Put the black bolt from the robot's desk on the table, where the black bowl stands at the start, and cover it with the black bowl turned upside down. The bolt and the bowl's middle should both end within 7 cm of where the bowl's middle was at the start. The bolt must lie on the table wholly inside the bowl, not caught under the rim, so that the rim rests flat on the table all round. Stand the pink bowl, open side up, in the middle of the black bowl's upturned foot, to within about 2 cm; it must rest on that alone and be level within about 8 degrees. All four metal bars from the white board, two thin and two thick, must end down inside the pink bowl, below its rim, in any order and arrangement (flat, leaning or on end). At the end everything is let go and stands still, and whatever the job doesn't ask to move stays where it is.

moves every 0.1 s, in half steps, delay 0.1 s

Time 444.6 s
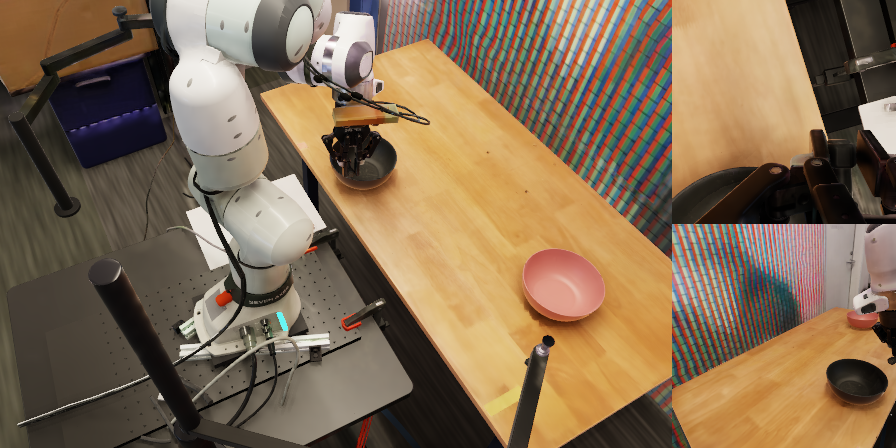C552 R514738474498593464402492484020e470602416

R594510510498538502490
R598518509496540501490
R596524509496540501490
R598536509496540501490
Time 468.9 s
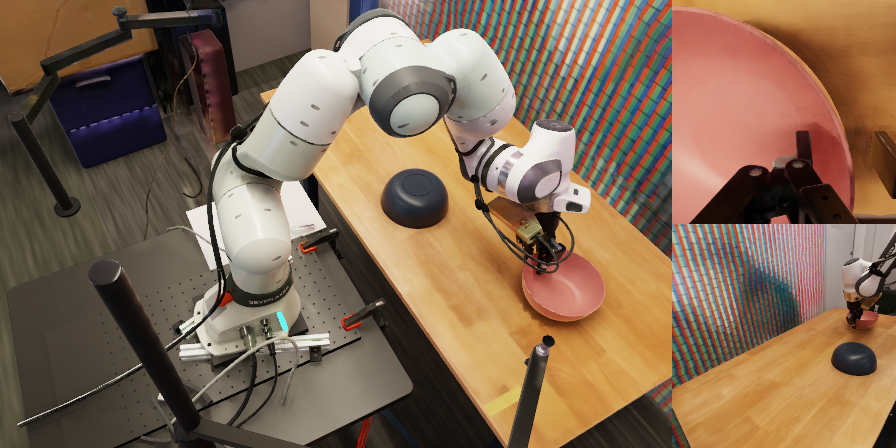C552 R615764428511595472460530587027e523626419

R500504498500500498473
R498504502500500498482
R495502503500500500492
R495502505502500500494
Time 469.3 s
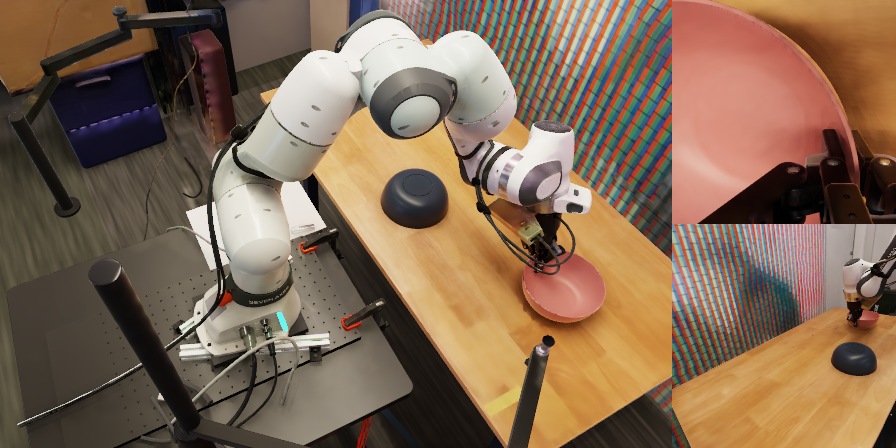C552 R616765427512595472461531587005e523626419

R495500503502500500494
R495500503502500500494
R493500503
R493500503
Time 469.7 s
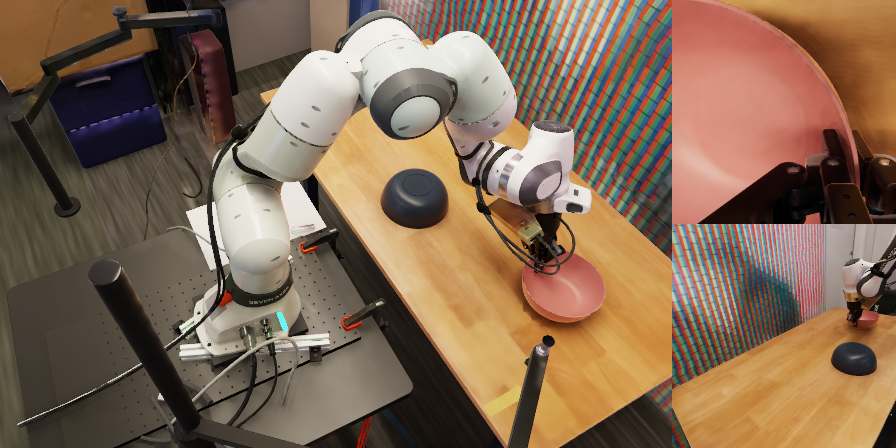C552 R616764427512595472461531587005e523626418

R493502503
R493502503
R493484503
R493466503
R493438503
R496410497
R495394493
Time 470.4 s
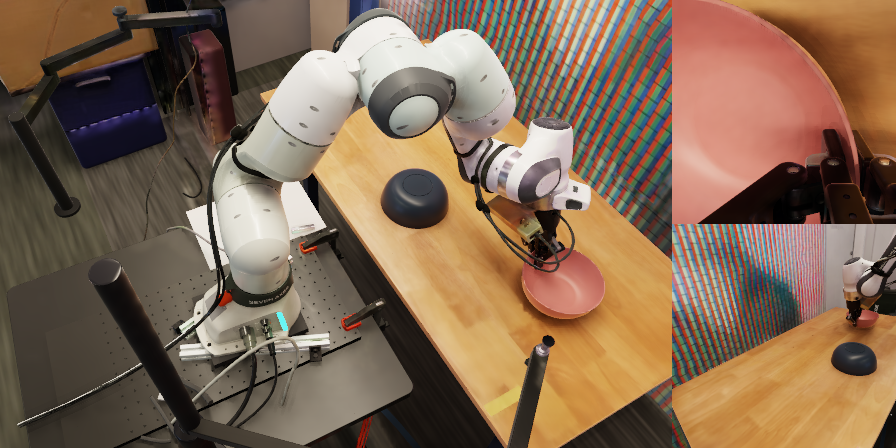C552 R616761429514595473461530587005e521624418

R490388490
R486414489
R484444489499500506495
R483470491499500508495
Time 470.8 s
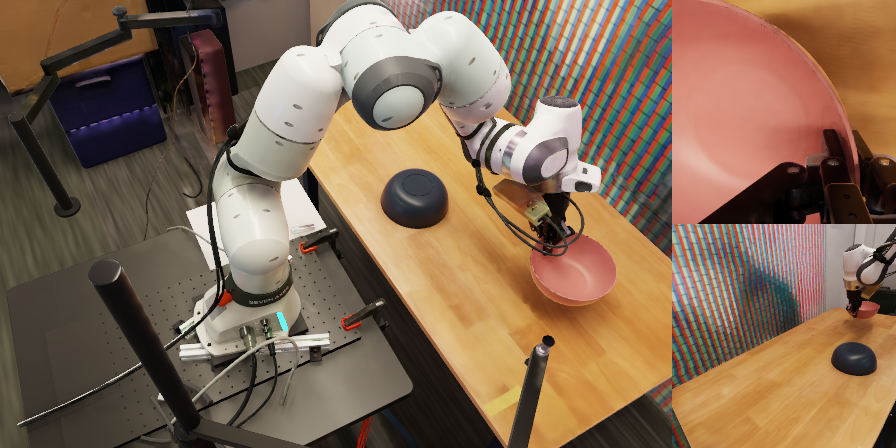C552 R617749429515595473461531587005e516619416

R485486491499500508495
R487488492499500508495
R491486492499500506495
R495486493
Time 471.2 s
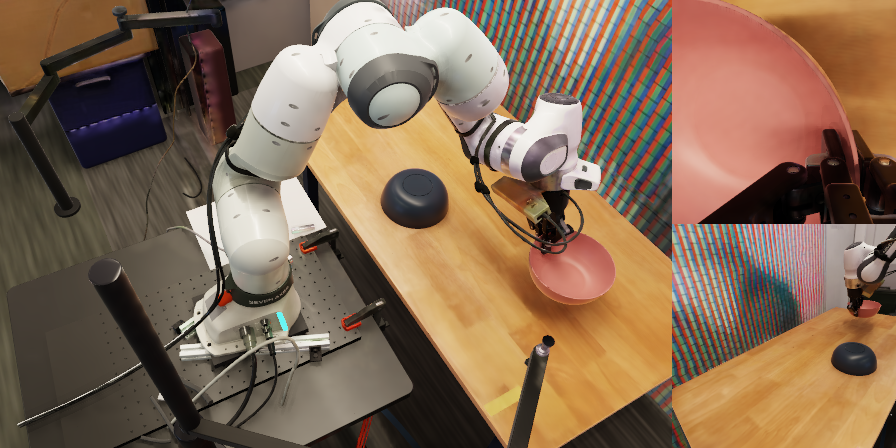C552 R615749429513595473461530587005e515618416

R499486496
R501490496
R502494498
hold
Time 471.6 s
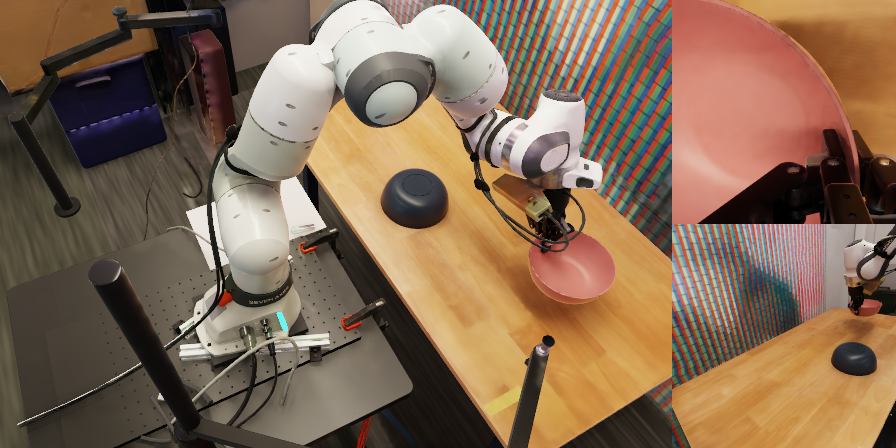C552 R614747428512595473460530587005e514617416

hold
R502504498
R502504498
hold
hold
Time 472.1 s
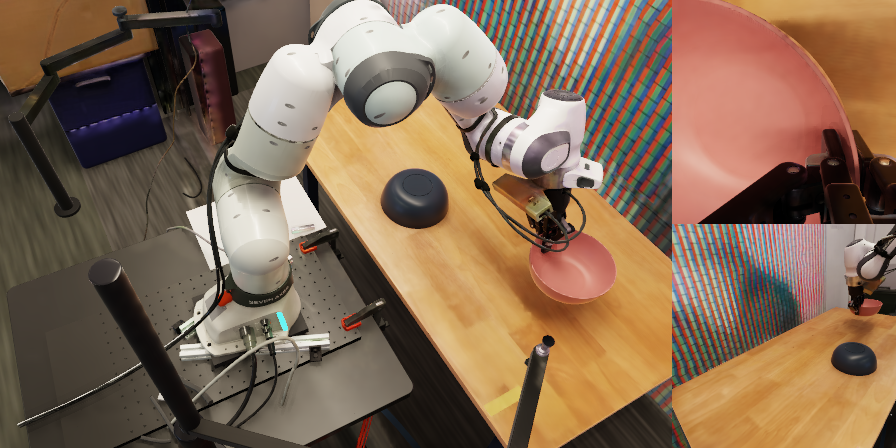C552 R615746428512595472461530587005e514617416

R502504502
R502504502
R502504502
R502504502
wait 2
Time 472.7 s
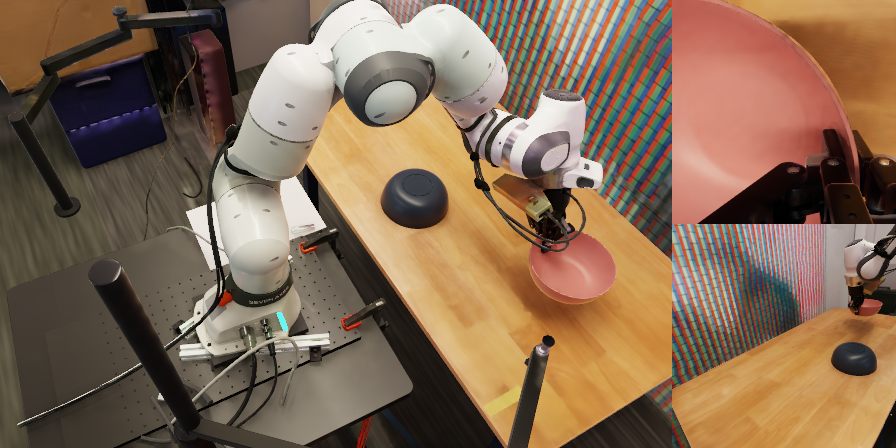C552 R614747428512595472460530587005e514617416

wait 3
R504498501
R482496521
R460494542
R441492561
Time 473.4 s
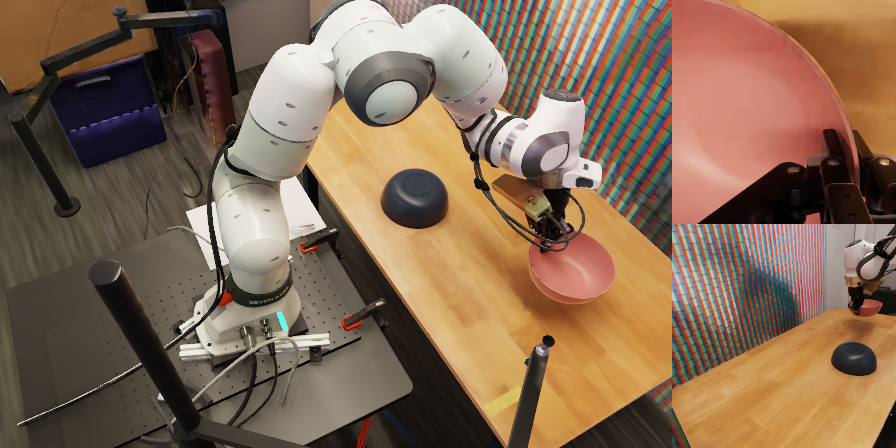C552 R614747430512595472460530586005e513617417

R421488569
R413482568
R408478561
R407476557
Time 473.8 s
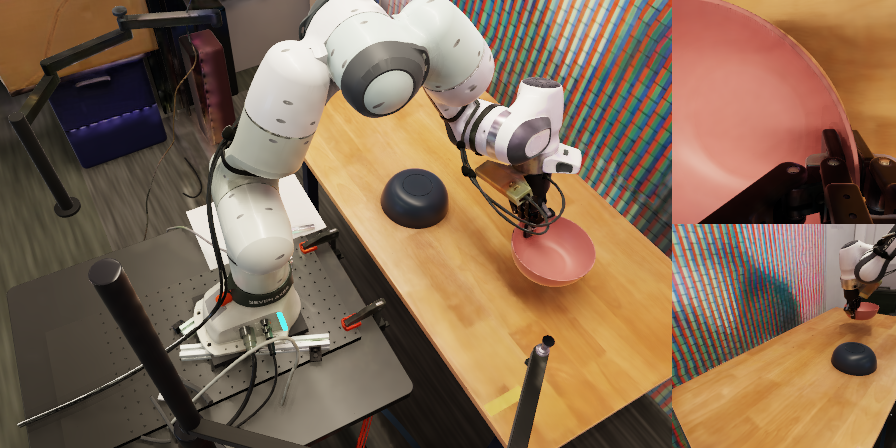C552 R605748442512596473459529587005e510615420

R408476553
R408476551
R408476551
R410478549
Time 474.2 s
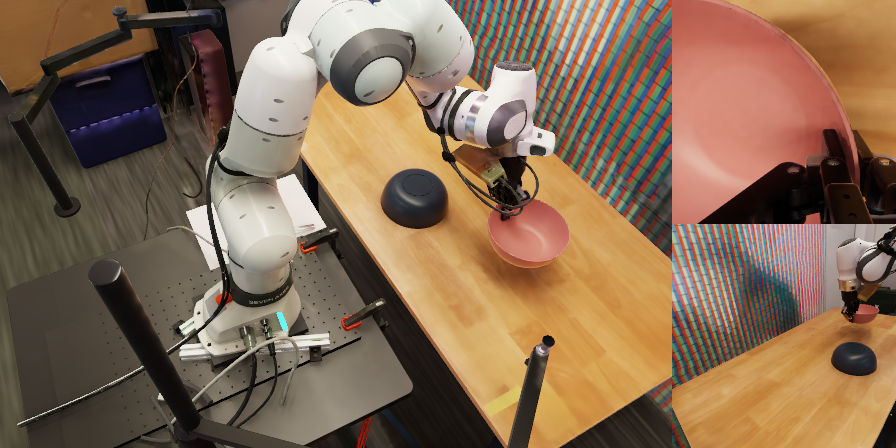C552 R594746452512596474459529587005e505613421

R410478549
R410480551
R410480549
R412480550
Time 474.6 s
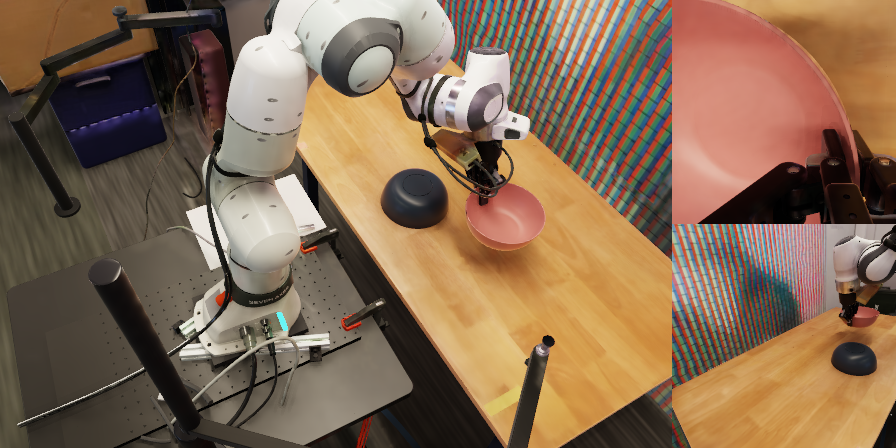C552 R583745463512596474459529587005e500611423

R412482550
R412482550
R412484552
R412484552
